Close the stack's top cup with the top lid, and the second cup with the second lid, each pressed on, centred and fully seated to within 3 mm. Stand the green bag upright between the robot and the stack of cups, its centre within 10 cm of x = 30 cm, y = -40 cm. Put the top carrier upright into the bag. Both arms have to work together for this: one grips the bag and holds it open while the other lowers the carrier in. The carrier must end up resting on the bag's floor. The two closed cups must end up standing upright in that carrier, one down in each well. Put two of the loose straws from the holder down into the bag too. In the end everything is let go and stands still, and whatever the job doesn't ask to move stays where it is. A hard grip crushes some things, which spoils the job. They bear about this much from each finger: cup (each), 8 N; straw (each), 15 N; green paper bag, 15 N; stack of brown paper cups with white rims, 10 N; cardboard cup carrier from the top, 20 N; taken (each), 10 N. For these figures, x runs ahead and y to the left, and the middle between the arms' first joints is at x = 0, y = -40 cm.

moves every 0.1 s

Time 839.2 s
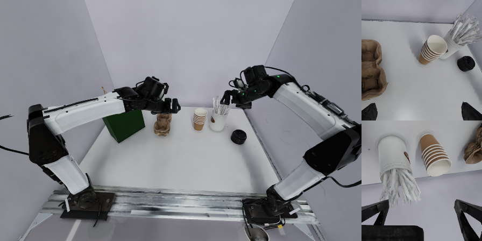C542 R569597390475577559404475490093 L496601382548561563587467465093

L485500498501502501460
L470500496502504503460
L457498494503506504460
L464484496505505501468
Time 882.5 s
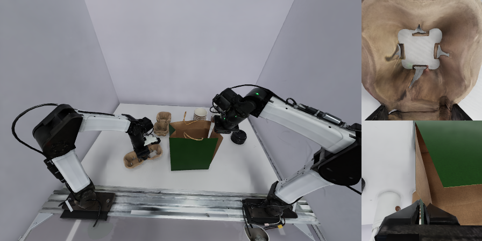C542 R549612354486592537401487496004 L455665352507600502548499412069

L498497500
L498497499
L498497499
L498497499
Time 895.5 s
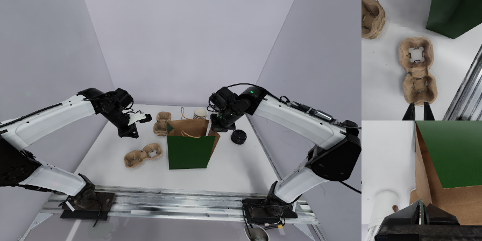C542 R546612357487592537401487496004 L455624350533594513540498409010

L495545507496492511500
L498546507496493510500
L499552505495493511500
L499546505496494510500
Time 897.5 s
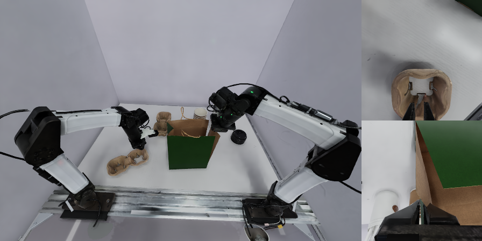C542 R546612357487592537401487496004 L455653353513599506549499413010

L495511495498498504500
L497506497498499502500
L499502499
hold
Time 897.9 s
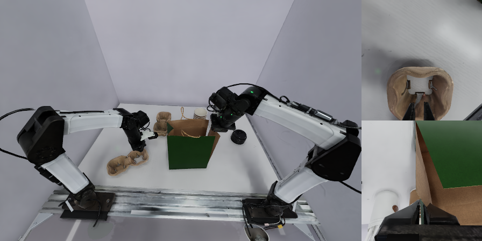C542 R546612357487592537401487496004 L454655352510599505550499413010

hold
hold
L492500496500501500540
L483501491501503500540
L476501486501503500540
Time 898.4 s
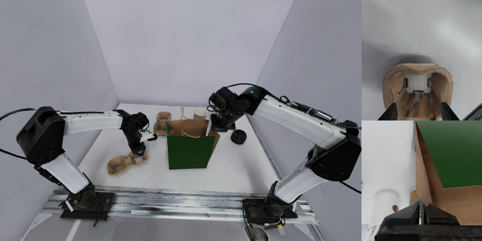C542 R546612357487592537401487496004 L451657349509600502550498413051

L472496486502503499540
L473493489503503498539
L473494489503504498521
L474497489503504499500
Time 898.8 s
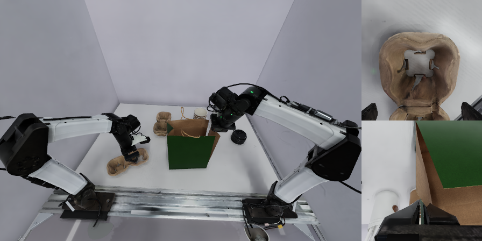C542 R546612357487592537401487496004 L444657346509600504550499414092

L475498491503504498500
L483504496504503497500
L489509501505502497500
L498514504504502497500
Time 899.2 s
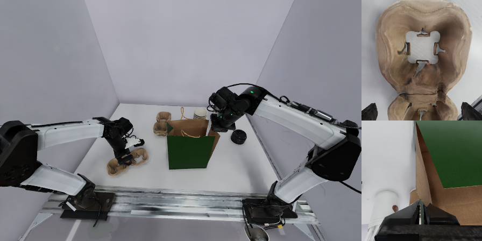C542 R546612357487592537401487496004 L436660342509599505551500414093

L503514507504502497500
L505510509504501497500
L503509506502501498500
L501509502
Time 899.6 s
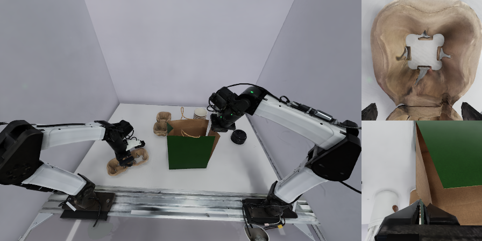C542 R546612357487592537401487496004 L437663343510599508551501414093

L500508499499502499500
L499508498
L500508498498502500500
L499508497
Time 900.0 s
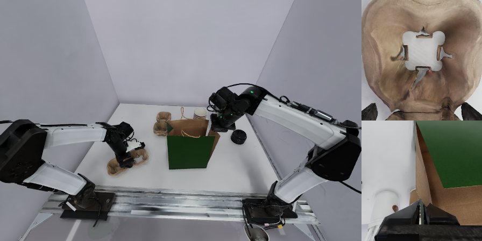C542 R546612357487592537401487496004 L436666343510599506551500414093

L500505498
L500503499
hold
hold
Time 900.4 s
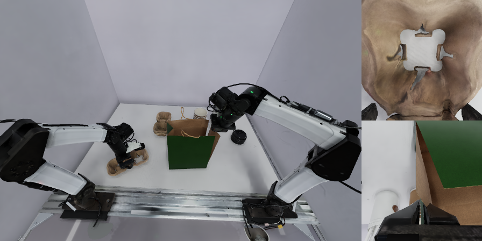C542 R546612357487592537401487496004 L436667342510599506551500414093

hold
hold
hold
L500500499499501500474
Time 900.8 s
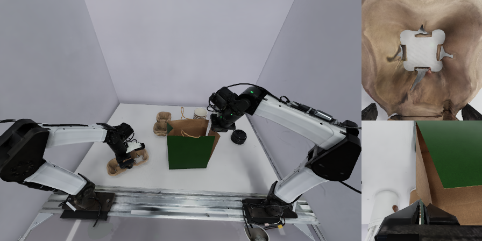C542 R546612357487592537401487496004 L436667342510599506550500413088

L501500499499500499474
L501500499499500499483
hold
hold
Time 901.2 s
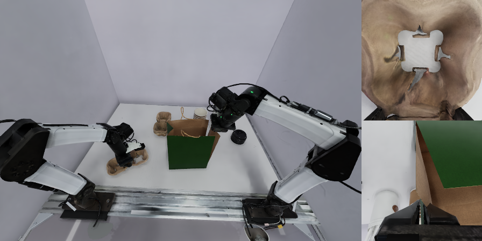C542 R546612357487592537401487496004 L436667342510599506549500413070

hold
L501500499499500500507
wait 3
L501488499
L501476499
L504457501501501496500
L507440504504502492500
L510428501506505487500
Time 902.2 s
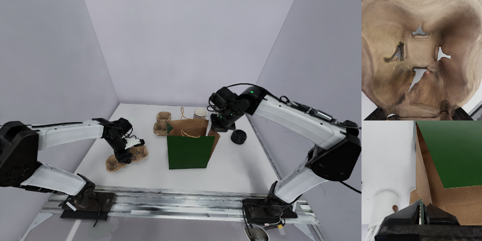C542 R546612357487592537401487496004 L437660343512599506549500413070

L510425494504507484500
L512427487501508483500
L513428484499509482500
L516428487501509481500
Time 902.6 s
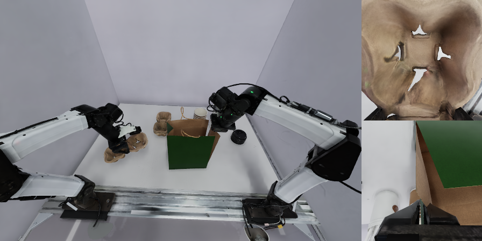C542 R546612357487592537401487496004 L441636345530594513544498410070

L517426491503508480500
L521426496506506480500
L525425500508505480500
L534428502509504481500
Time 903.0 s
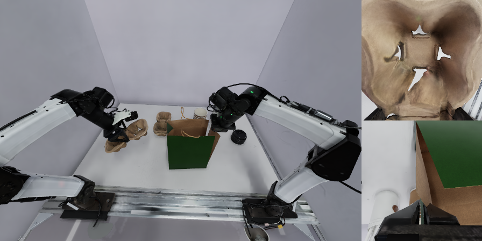C542 R546612357487592537401487496004 L445617346545588517539498408070

L540431503509504481500
L548438502508505482500
L555442501508506482500
L559443502509506482500
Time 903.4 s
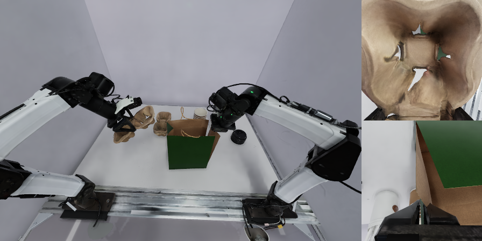C542 R546612357487592537401487496004 L459599348560577522532502405070

L562440503510506480500
L564438504511507479500
L566437504512507477500
L563444504511507477500
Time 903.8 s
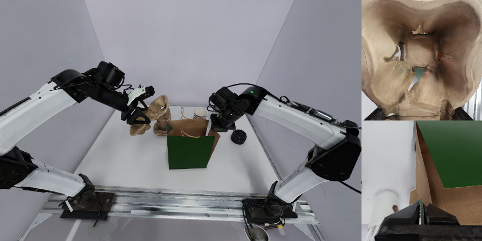C542 R546612357487592537401487496004 L476587348572566521523506403070

L558450503510507478500
L553454503509507478500
L553459502508507479500
L554462500507508479500
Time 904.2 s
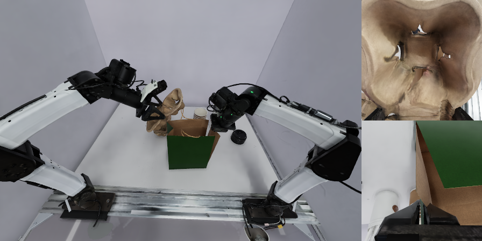C542 R546612357487592537401487496004 L489582349580557520518508402070

L549466499506507481500
L544472499504506484500
L537476499503504487500
L532479498502503489500
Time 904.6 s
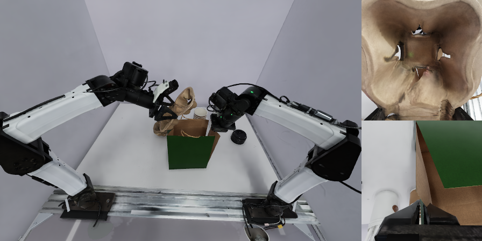C542 R546612357487592537401487496004 L501581349586549515513509401070

L526478497502502490500
L521477497502502491500
L518476496503502492500
L517477496503501493500
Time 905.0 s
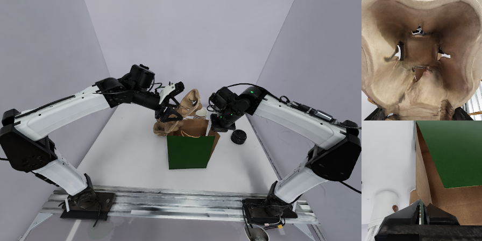C542 R546612357487592537401487496004 L506583349587548513511507401070

L516478495502501493500
L515480496502501494500
L514480498502501494500
L514480498502500494500
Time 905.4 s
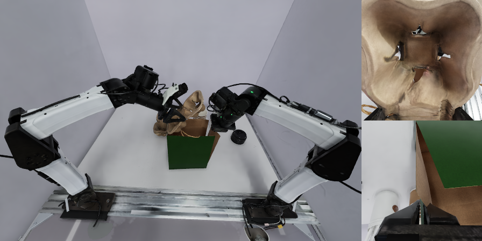C542 R546612357487592537401487496004 L510584349587549511509507401070

L511479497502500493500
L509478497503500493500
L507476498503499493500
L506477498503499493500
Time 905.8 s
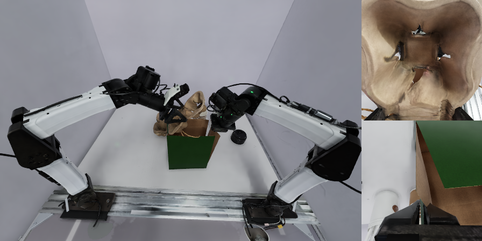C542 R546612357487592537401487496004 L511585348587549510508506401070

L506477498503499493500
L506477498503499493500
L505479498503499494500
L503482500502499495500
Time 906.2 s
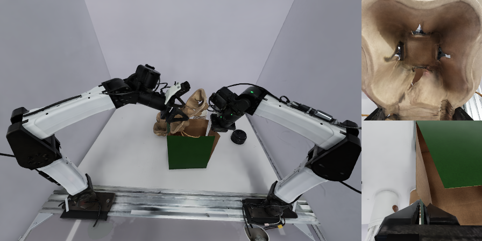C542 R546612357487592537401487496004 L512581348588545511508507401070

L500488501502499497500
L499495501
L498499500
L498500500
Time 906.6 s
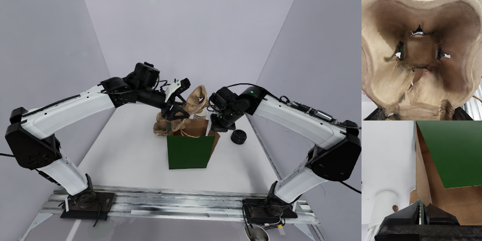C542 R546612357487592537401487496004 L513579348589543512509508401070

L498500499
L498500499
L498500499
L498500499
L498500499
L498500499
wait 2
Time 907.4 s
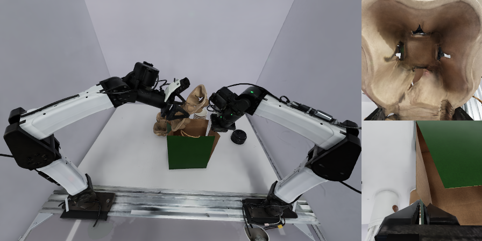C542 R546612357487592537401487496004 L512578348590543512509509401070

L499502500
L500503500
L500503500
L500503500
L500503500
L501505505
L503507510501498501500
L504509514
L506511517502497500500
L506518517502497500500
L507526517502498501500
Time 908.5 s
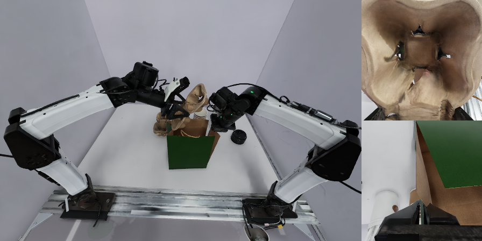C542 R546612357487592537401487496004 L513579349590542514511510401070

L506537514501498503500
L504538512501498504500
L503538511501498505500
L501536509501498506500
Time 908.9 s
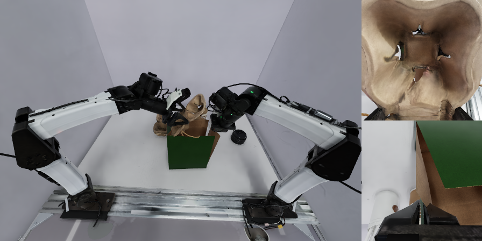C542 R546612357487592537401487496004 L513590350587548514511508401070

L501535508501498507500
L501537506500498509500
L501537505499498511500
L500540504498498513500
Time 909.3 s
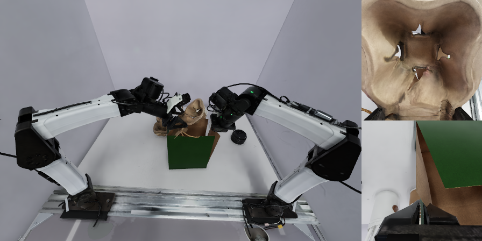C542 R546612357487592537401487496004 L512595351584551516512509401070

L499545503497498516500
L498548501496499519500
L498546499495499520500
L499540499496499520500
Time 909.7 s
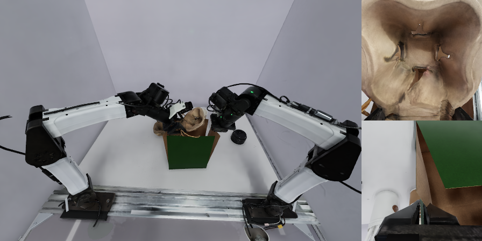C542 R546612357487592537401487496004 L511606352576564515513508401070

L500533499497499520500
L500531498497500521500
L501532499497500521500
L500533499496500522500
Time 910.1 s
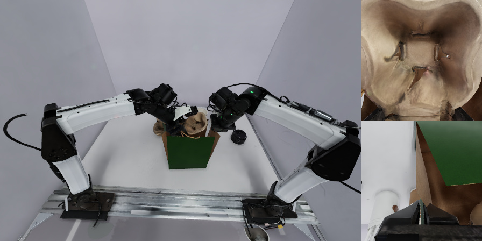C542 R546612357487592537401487496004 L512610352567573514512508401070

L499535499496500521500
L498534498496500520500
L497530496497500517500
L500526496498501513500
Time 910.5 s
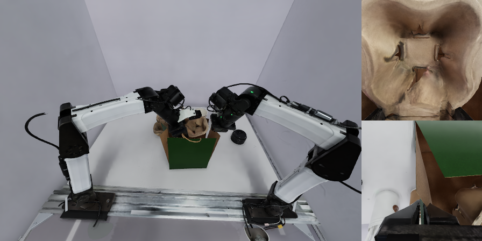C542 R546612357487592537401488496004 L513615352556582514512508401070

L503521497498502510500
L506518498498502508500
L509516499499502506500
L510516499499502506500
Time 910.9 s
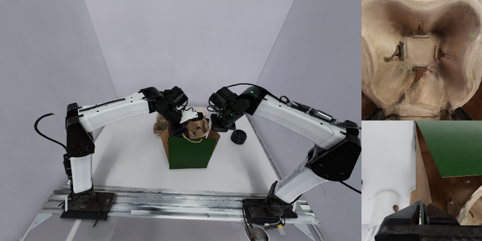C542 R546612357487592537401488496004 L514617352552584513512508401070

L508515498499502505500
L506514499499502505500
L503513498499501504500
L502512498499501504500
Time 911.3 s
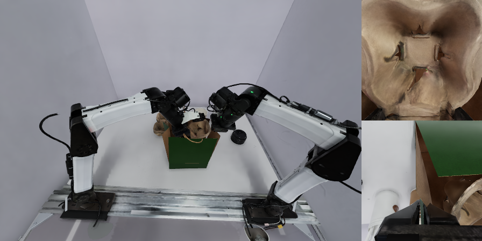C542 R546612357487592537401488496004 L516618352551585512511508401070

L502512499500501504500
L502512499500501504500
L502511499499501504500
L501508499
L500503499
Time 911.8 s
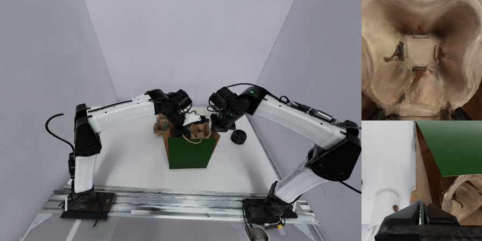C542 R546612357487592537401488496004 L516621352548587511510507401070

hold
L499497499
L500497500
L500497500
L500497500
L500497500
L500497500
L500498500
L500498500
L500498500
L500498500
L500498500
L500498500
L500498500
L500498500
L500498500
hold
L496509498499501507500
L491521496497501515500
